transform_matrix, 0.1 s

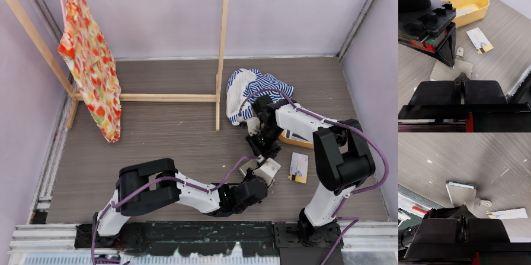R 219 -179 49, -14 23 -96, 48 -83 -27, 0. L 170 -184 39, 65 -62 -44, -68 -73 2, 0. Camera -172 0 960, 50 2 -87, 0 -100 -3
right matrix: 0.865 0.484 -0.137 0.219 0.503 -0.834 0.229 -0.179 -0.003 -0.267 -0.964 0.049; gripper: 0.000
left matrix: 0.332 -0.681 0.652 0.170 -0.285 -0.732 -0.619 -0.184 0.900 0.020 -0.436 0.039; gripper: 0.000

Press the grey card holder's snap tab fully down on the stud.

right matrix: 0.859 0.493 -0.139 0.232 0.512 -0.828 0.228 -0.202 -0.003 -0.267 -0.964 0.048
left matrix: 0.340 -0.687 0.642 0.168 -0.318 -0.727 -0.609 -0.179 0.885 0.003 -0.466 0.030
